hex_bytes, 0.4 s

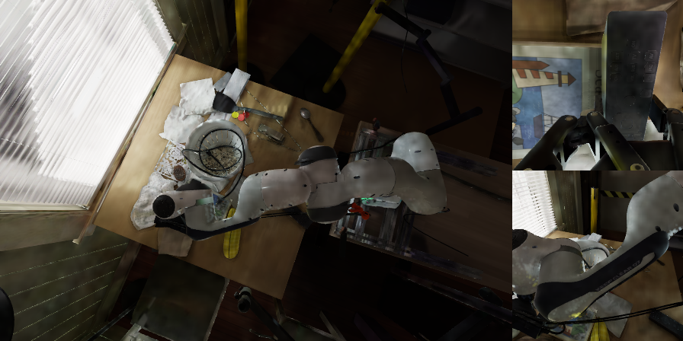R -279 1051 47, -5 99 10, -94 -8 34, 46. Camera 1101, 1 99 16, 100 -1 0

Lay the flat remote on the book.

7FF7FA8088098077F4ED6
